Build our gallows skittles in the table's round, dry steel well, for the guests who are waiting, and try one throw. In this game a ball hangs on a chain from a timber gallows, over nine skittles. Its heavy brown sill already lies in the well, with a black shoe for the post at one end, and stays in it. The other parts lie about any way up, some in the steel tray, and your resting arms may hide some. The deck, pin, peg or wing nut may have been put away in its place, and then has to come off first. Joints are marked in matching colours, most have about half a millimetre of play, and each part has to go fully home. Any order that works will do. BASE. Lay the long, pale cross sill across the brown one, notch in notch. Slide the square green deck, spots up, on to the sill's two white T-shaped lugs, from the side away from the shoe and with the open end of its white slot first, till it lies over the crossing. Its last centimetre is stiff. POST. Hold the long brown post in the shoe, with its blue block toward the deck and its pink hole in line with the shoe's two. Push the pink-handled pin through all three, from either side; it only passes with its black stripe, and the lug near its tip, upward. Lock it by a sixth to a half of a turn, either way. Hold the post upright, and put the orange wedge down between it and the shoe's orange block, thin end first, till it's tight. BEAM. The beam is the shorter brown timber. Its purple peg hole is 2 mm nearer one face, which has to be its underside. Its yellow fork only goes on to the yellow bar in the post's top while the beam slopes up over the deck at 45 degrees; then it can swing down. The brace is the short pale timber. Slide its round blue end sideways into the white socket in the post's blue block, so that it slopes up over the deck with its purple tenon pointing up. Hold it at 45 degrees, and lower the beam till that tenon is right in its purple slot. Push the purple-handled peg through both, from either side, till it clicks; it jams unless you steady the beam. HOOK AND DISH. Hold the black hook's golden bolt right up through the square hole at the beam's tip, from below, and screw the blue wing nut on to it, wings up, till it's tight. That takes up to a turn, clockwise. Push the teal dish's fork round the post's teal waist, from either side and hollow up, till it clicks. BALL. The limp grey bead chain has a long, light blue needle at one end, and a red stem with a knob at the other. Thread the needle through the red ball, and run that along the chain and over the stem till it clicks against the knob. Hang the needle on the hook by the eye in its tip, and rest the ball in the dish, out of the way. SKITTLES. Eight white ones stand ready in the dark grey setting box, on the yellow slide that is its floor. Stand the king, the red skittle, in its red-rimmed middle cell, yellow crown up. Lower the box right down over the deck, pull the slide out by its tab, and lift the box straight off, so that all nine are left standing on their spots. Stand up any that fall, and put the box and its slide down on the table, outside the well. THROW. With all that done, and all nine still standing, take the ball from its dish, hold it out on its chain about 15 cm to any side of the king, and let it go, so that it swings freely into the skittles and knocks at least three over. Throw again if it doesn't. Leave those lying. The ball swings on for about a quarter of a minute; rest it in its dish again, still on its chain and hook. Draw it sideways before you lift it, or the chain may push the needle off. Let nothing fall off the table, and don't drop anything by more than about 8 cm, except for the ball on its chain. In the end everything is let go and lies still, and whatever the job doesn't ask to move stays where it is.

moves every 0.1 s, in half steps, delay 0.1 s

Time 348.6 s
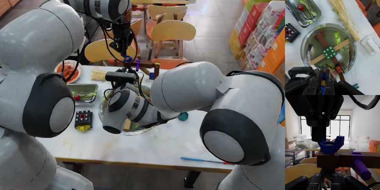C551 R482655419513501599599499487015e550578298 L478640419499600507580497560009e438574302

R507496517 L503508458481644509491
R509496519 L497508456481642509491
R510496521 L492508453481642511491
R512496523 L486508455481642511491
R512496523 L478508454481642513491
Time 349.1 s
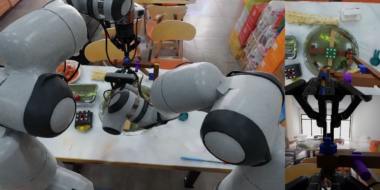C551 R482655418512501599599499488015e550578298 L482640419501600508596502472009e439574302

R512496523 L469508455481612513491
R512496523 L461506459481584511491
R512496523 L455506462483562511491
R512496523 L451506464483554511491
R512496523 L449506466483550511491
